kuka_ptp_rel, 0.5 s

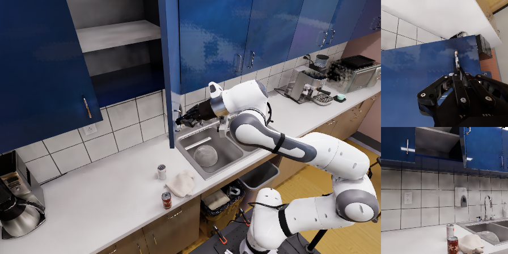R joints 38 -55 -12 -134 5 136 -19, 390 175 670, 63 56 -54, -66 75 1, 8. Camera -216 533 1200, 65 -44 -62, -56 -83 0

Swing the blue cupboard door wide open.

PTP_REL {A1 1.06, A2 -9.22, A3 -12.81, A4 6.41, A5 -1.51, A6 -17.86, A7 -13.40}
GRIP(0.0)
